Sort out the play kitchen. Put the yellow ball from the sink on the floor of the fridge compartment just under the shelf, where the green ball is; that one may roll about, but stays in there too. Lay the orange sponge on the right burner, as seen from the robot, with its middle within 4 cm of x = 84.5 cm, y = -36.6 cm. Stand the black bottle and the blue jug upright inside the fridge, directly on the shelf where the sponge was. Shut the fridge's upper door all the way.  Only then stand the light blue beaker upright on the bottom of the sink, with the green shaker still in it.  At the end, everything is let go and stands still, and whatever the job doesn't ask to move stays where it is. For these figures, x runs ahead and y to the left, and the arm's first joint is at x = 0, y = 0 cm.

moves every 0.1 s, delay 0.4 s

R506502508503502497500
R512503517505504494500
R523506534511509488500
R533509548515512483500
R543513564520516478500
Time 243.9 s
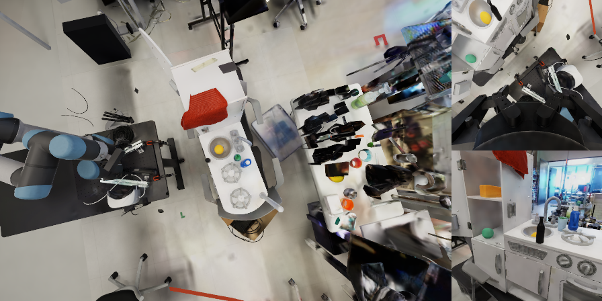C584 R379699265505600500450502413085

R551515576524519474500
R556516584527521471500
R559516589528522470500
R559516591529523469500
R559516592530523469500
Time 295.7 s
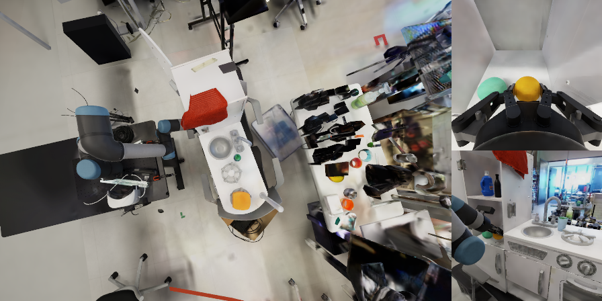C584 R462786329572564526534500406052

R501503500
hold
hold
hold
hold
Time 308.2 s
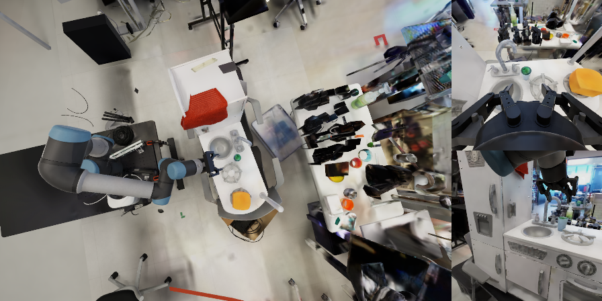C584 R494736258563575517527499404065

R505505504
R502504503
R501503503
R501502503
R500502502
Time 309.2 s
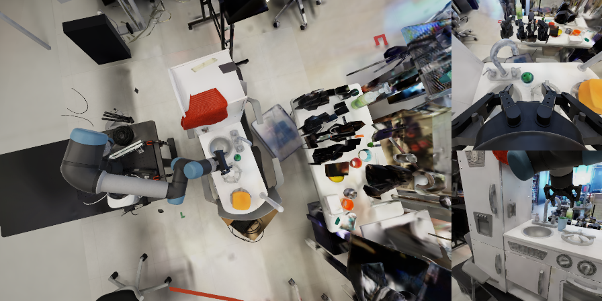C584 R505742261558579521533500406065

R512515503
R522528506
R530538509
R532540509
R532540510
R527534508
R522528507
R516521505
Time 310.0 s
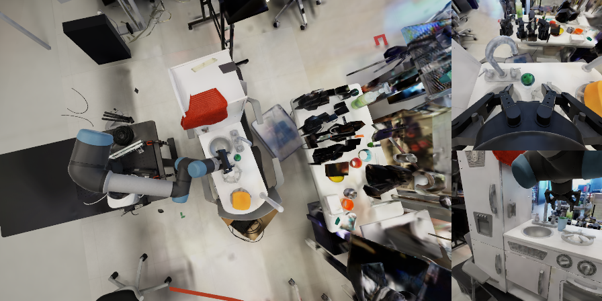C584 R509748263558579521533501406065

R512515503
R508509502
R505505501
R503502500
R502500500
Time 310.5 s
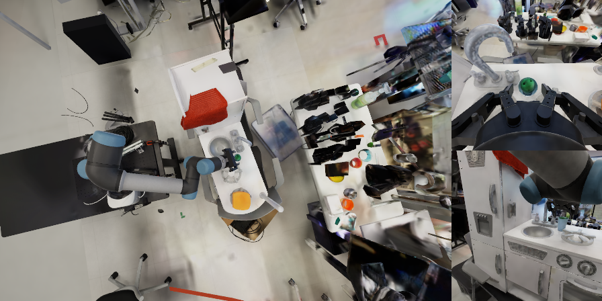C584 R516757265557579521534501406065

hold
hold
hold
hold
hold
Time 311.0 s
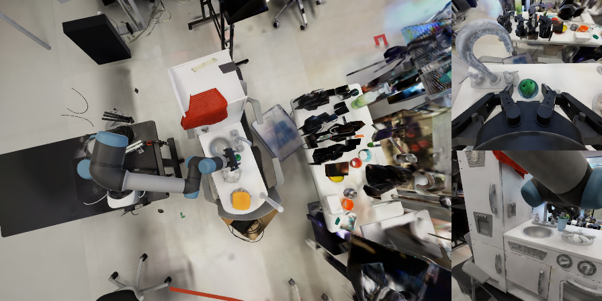C584 R518760266558579521533501406065

hold
R500500500500500500460
R500500499500500500460
R500499499500500500460
hold
R500490500500500500460
R500480500500500500460
R499463500500500500460
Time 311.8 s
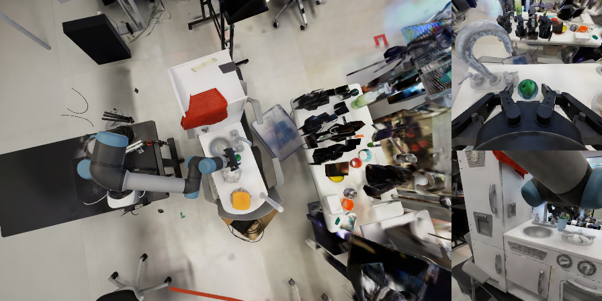C584 R518760266558579521533500406061

R499448500500500500460
R492447503
R486450506
R472465514
R461479521
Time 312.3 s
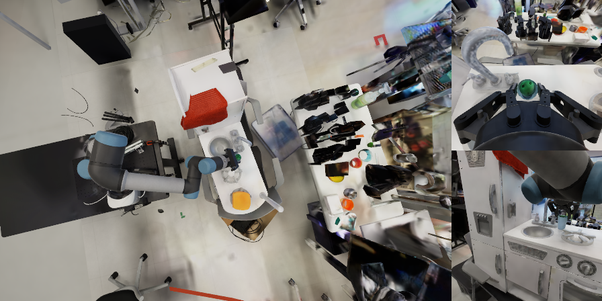C584 R518756266558579521533501406045

R447498531
R436513539
R436523542
R439529542
R450526535
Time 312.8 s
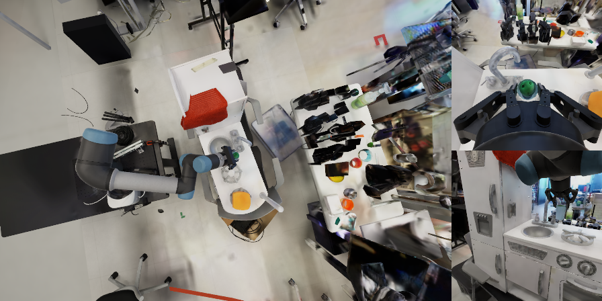C584 R513744268558579521533501406045

R461522527
R474514518
R484508511
R491504506
R495501503
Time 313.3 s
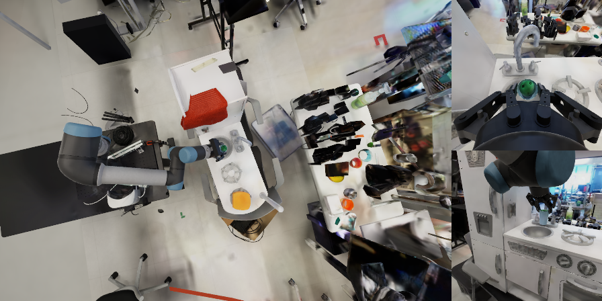C584 R495750280558579521533501406045

R498500502
hold
hold
hold
hold
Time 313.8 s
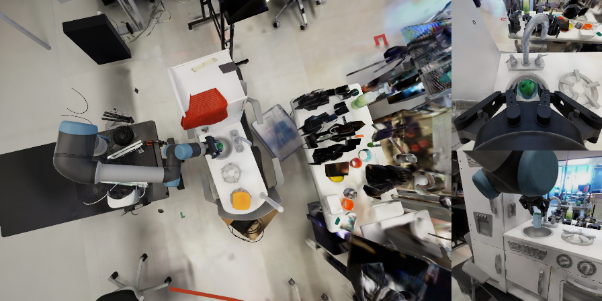C584 R490753283558579521533501406045

hold
hold
hold
hold
hold
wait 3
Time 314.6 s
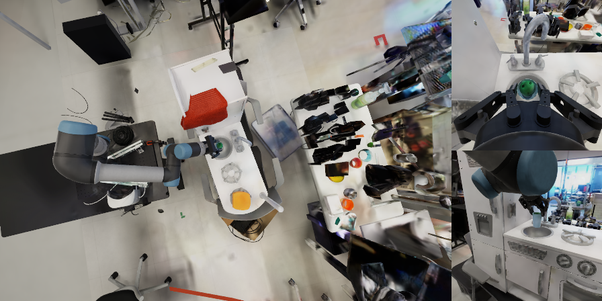C584 R490753283558579521533500406045

R499512499
R499523500
R499538500
R499551501
R499551501
R499547501
R498537501
R498528501
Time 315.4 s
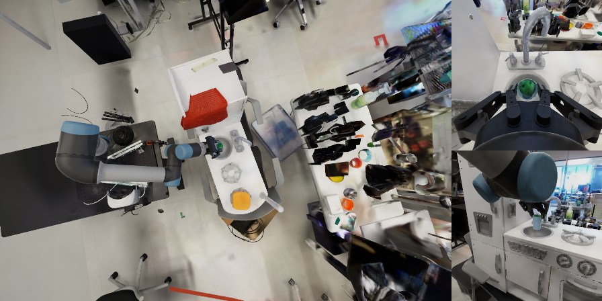C584 R490757283558579521533500406045

R498520501
R498515501
R499510501
R499507501
R499504501
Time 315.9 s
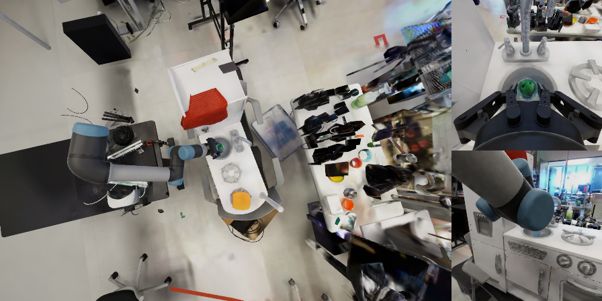C584 R490770283558579521533500406045

R499503501
R498502501
R498501501
R499501501
hold
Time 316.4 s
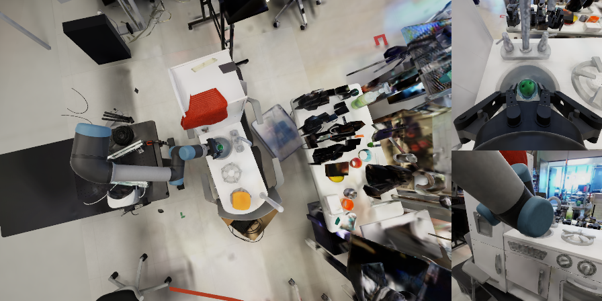C584 R490772283558579521533500406045

hold
hold
R500499500500500500525
R500499500500500500525
R500499500500500500525
R500499500500500500525
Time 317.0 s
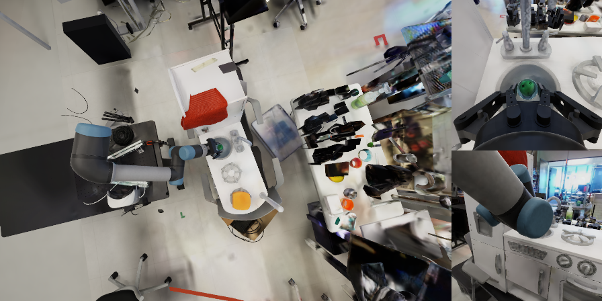C584 R490773283558579521533501406045

R495489498500500500525
R490479496500500500513
R477460491
R465443487
R457434484
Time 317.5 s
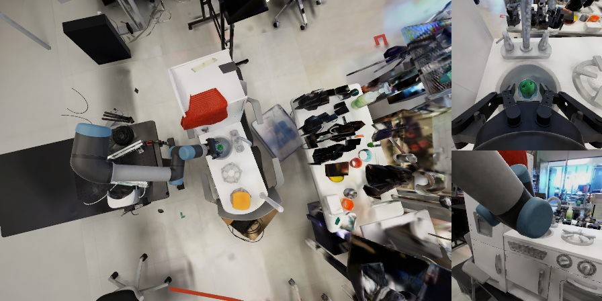C584 R490773283558579521533501406063

R453430482
R458440484
R465451487
R476467491
R485479494
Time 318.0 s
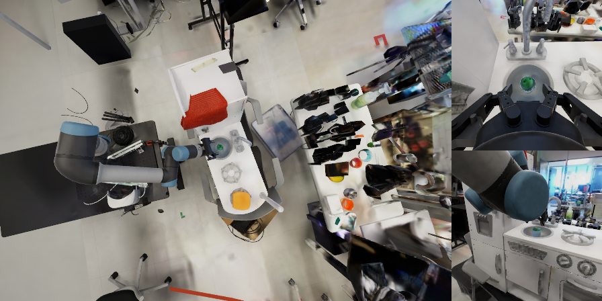C584 R483761281557579521533501406070

R492488496
R496493497
R499497498
hold
hold
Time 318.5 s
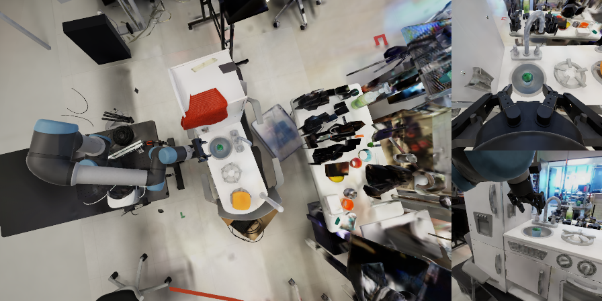C584 R473748278558579521533501406070

R502502500
R501502500
R501502500
R501502500
hold
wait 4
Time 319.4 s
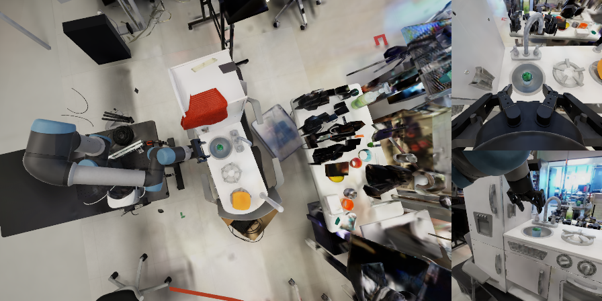C584 R472746277558579521533501406070

hold
hold
hold
hold
hold
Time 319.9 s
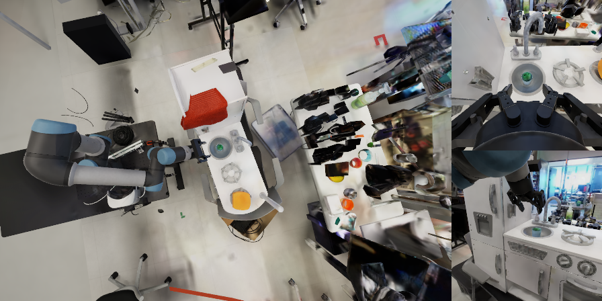C584 R473747277558579521533501406070

hold
hold
hold
hold
hold
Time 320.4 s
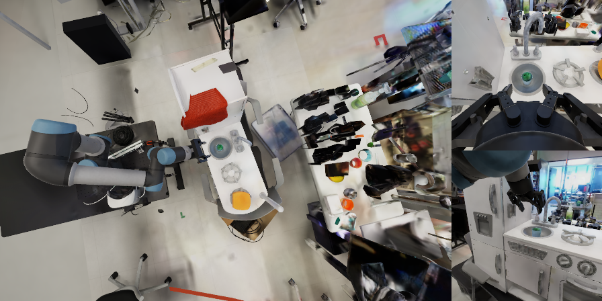C584 R473747277558579521533501406070

hold
hold
hold
hold
hold
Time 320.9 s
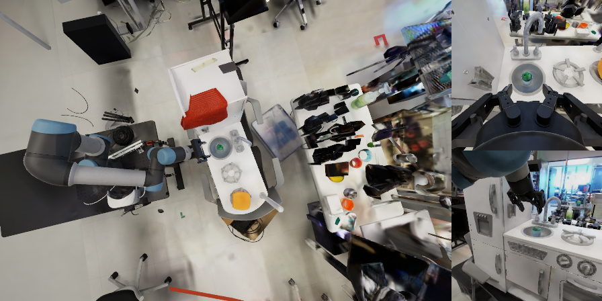C584 R473747277558579521533501406070

done
